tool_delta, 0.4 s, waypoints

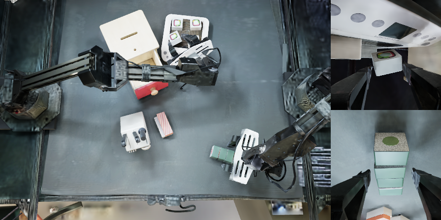R 184 928 96, -25 97 8, -32 0 -95, 54. L 28 895 476, -43 51 75, -84 9 -54, 39. Camera 964, -1 97 25, 100 1 0

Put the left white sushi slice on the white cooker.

R500500500500500500486 L500500500500500500513
